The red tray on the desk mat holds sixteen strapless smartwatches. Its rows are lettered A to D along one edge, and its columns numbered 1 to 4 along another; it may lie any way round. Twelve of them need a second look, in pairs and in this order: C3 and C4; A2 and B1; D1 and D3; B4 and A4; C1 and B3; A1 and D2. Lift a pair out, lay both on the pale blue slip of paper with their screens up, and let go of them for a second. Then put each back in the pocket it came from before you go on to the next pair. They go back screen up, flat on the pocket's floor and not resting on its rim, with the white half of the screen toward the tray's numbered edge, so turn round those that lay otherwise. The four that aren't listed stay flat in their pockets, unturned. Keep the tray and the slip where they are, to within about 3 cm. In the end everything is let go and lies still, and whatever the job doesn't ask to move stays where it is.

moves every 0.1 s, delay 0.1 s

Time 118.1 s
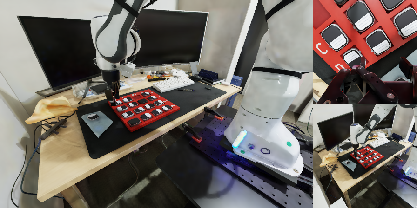C531 R449578380498600501498501400066e540441352

R466506475499518497500
R466506475499518497500
R466508475498518497500
R468510476498518497500
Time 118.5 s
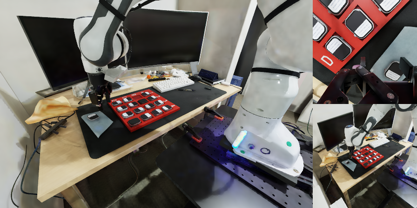C531 R438579372497600502482501402066e533445350

R476508482498514497500
R480509485498514497500
R483509487498514496500
R488507489498512496500
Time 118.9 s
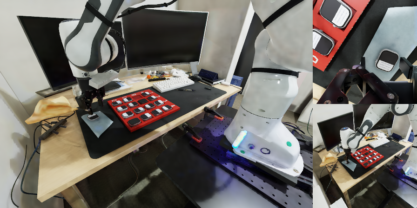C531 R430582367498600502469501405066e528450348

R491509490498513497500
R494510491498514497500
R497509493498513497500
R499508495498513497500
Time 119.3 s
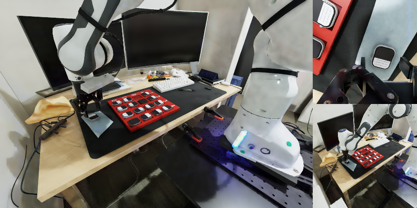C531 R426585366498600502458501409066e525453347

R500508496498514498500
R501506496498512498500
R501506496498512498500
R501506496498511498500
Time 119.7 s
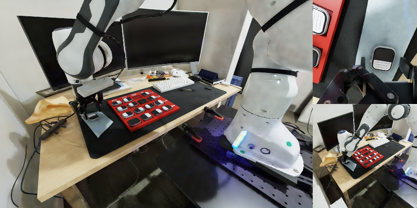C531 R426587365499600502450501414066e523455346

R501505496498510498500
R501504496498508498500
R501503496498506499500
R501502496498504499500
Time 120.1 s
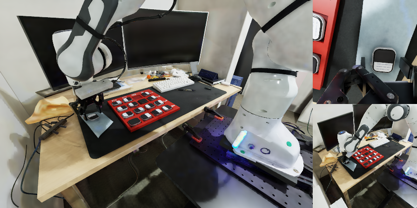C531 R426589365500600502443502418066e522456345

R501501496498503499500
R500501496498503499500
R500501496498503499500
R500501496498503499500
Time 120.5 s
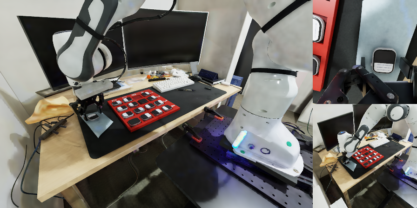C531 R426589365500600502442502419066e522456345

R501500496
R501500498
R502499499
R502499500
